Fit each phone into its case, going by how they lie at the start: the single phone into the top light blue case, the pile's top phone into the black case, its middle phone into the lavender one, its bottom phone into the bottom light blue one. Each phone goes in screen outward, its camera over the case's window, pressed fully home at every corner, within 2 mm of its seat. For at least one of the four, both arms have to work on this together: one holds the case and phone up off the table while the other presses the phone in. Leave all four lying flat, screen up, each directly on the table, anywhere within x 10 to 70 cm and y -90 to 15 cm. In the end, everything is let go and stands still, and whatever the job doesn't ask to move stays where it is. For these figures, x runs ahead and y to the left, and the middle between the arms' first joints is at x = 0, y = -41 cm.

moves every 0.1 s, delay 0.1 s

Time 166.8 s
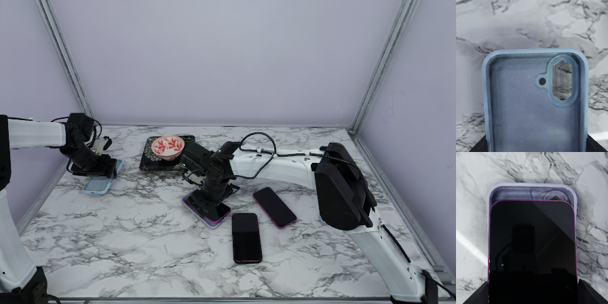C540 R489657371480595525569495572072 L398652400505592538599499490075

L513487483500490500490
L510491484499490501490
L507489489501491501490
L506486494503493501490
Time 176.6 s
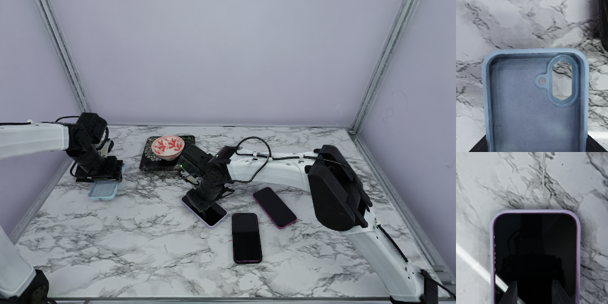C540 R484658375474591531571496571029 L407647389499594535600499505075

R511510492496500495500
R509509493496499495500
R509509494496500495500
R509509494496500495500
R509509495497500495500
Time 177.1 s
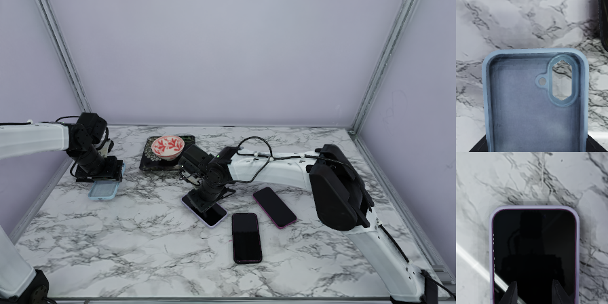C540 R484658375475592531571496571029 L407647389499594535600499505075

R508509495497500496500
R506508496498500497500
R506508496498500497500
R506508497498500497500
R506508497498500497500
R506508496498500497500
R506508496498500497500
R506508497498500497500
R506508497498500497500
R506508496498500497500
R506508496498500497500
R505505497498500497500 L503500498
R505501497499500498500 L507501496500498500490
R504489498500500500500 L516502489500495500490
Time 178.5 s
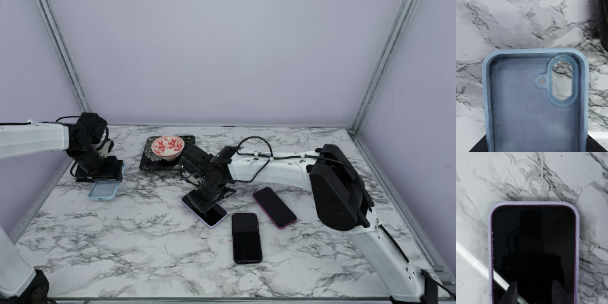C540 R485658374476592530571495571029 L408647389499594535600499505075

R501478499501500503500 L523503483500491500490
R500464500504500506500 L526504477500487501490
R497449503507500511500 L526504472500484501490
R491448507508500513500 L514501478501485501490
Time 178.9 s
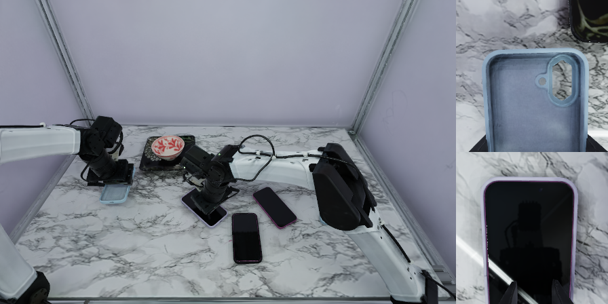C540 R490658371481595526570494571029 L418648385499594534600498507075

R494443508510502516500 L513501478501484501490
R495439510512504519500 L514502477501483502490
R505441510513505519540 L520504472500482503490
R504440515515506521540 L525504468500482502490
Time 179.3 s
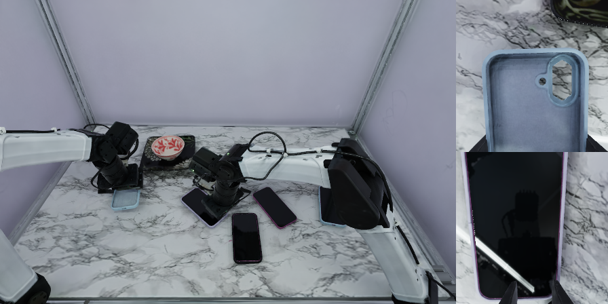C540 R500656365488597523570492571035 L426648380496594534598498518075

R505447522516507523540 L522504469500480502490
R507456528516509523523 L519505470501478503490
R508464532516509522517 L519506471501478504490
R506466534517509522505 L520506473501478504490
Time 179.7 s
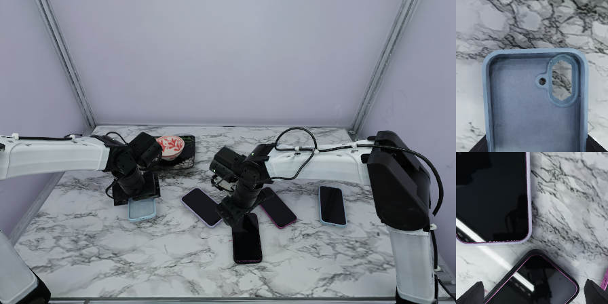C540 R513653362488596523573493568086 L439649371493594533596497529075

R505467534518508522500 L521506475500479504490
R505467535518508522500 L521505477501478504490
R505467536519508522500 L521504477501479504490
R504468538519508521500 L520504476501479504490
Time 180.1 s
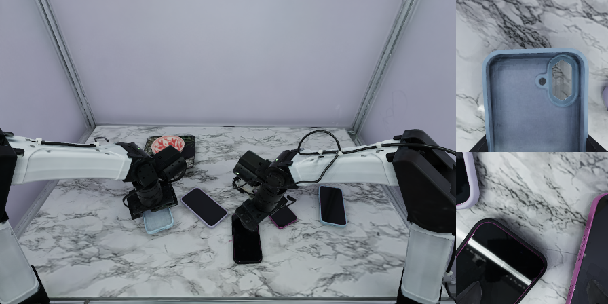C540 R528656362489596525579493561089 L452651362488594531590497543075

R502469537519506521500 L519504476501479505490
R501469538519506520500 L519504476501479505490
R496468538520504520500 L517504477502480505490
R495468538519503518500 L513504478502481506490
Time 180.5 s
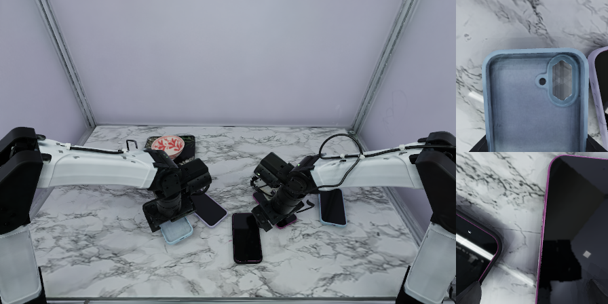C540 R538658363487595528583495556089 L463652355485595528584497554075

R490468538519502518500 L507503480501482506490
R486467538519502518500 L503503483501482507490
R484467537519502517500 L499504487501484506490
R483467536519502517500 L498505488501486506490
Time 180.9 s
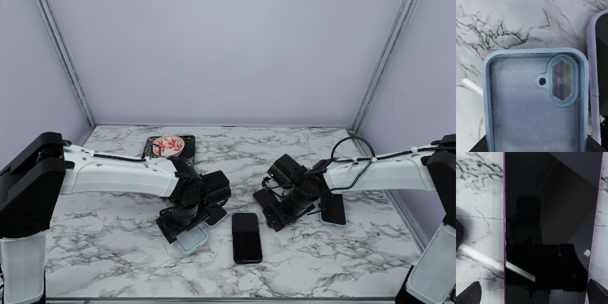C540 R545660364488595529585495552089 L471653349482595526576497565075

R481467536519501516500 L497506490501490506490
R481467535519501516500 L497507492501492506490
R479467536519501516500 L496508494501495506490
R478467536519500516500 L494508496500497506490
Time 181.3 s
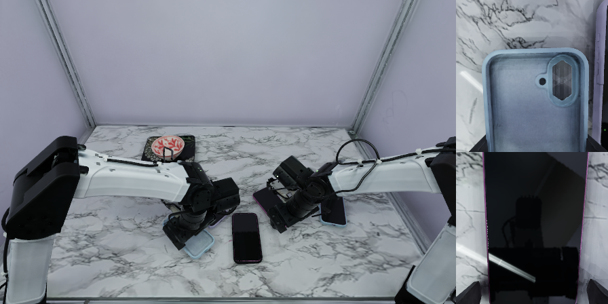C540 R548661364487594531586495551089 L475655346479595525570497572075

R479469536518500515500 L492508497500498506490
R479470536518500515500 L492508498500498505490
R480472535517500514500 L492508497501498505490
R480474534517501513500 L492509498501499504490
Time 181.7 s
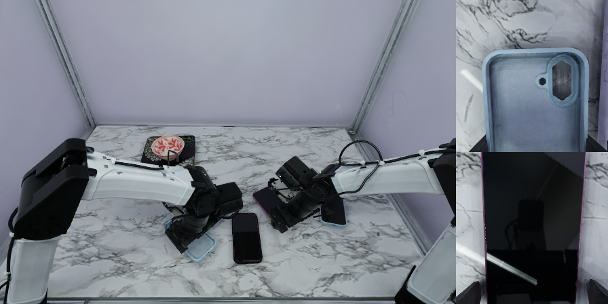C540 R548661364485594531586497551089 L475657346478594524569498572075

R480474534517501512500 L492510498501499504490
R481474534517501511500 L490510499500499505490
R481474533517501511500 L488510498500499505490
R481474533517501511500 L487509498500499506490
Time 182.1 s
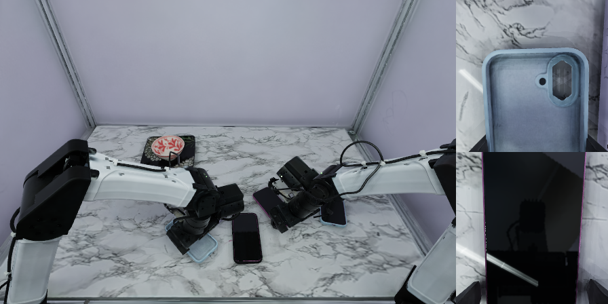C540 R548661364483594531586498551089 L476658345478594525569497572075

R481474533516501511500 L488507498500499505490
R481474533516501511500 L487507498500499505490
R481474532516501510500 L487507498500499506490
R481475530515501510500 L487507498500499506490
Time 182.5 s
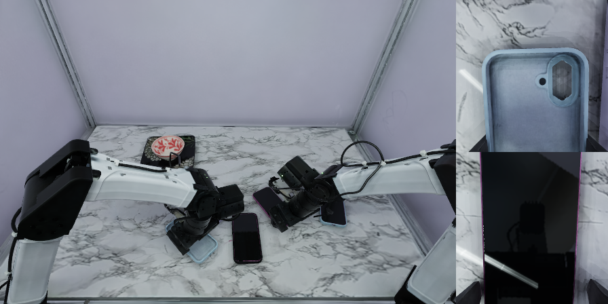C540 R547661366483593533586498551089 L476658345478594525569497572075

R482477526513500509500 L488506498500499505490
R483479522511500509500 L490504499500499505490
R486483517509500507500 L492502500501500503490
R488486513507500506500 L493502500500500503490
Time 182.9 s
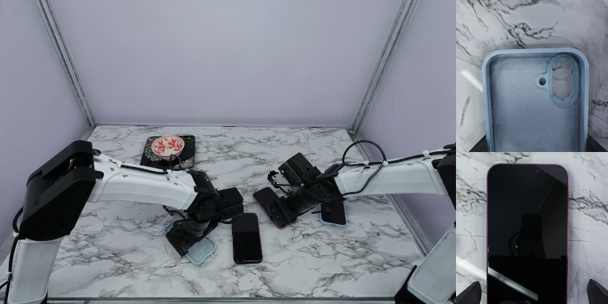C540 R545658370479589540586498550089 L475659345476594525569498573075

R491490509504500504500 L493502500
R494494506502500502500 L494501500
R497498502 L494501500
L495501499
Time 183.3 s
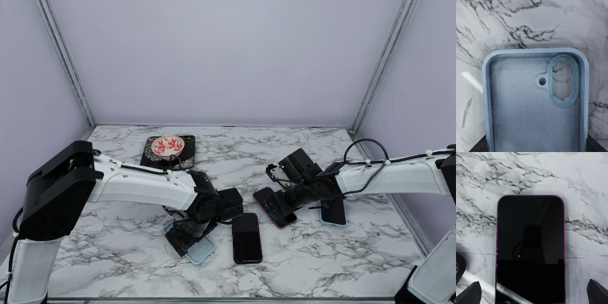C540 R542654373475586545586499550089 L474659345475594525569499573075

R502504497 L496501499
R502504497 L497501499
R502504497 L498501499
R502504497 L499501498
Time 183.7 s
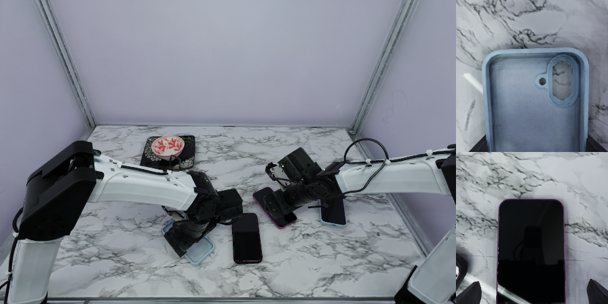C540 R542654373475586545586499550089 L473659345474593525569499573075

R502504497 L499501498
R502504497 L499501498
R501504497 L499501499
R501504497 L499501499
R501503498 L499501499
R501503498 L499501499
R501503499 L499501498
R500502499 L499501498
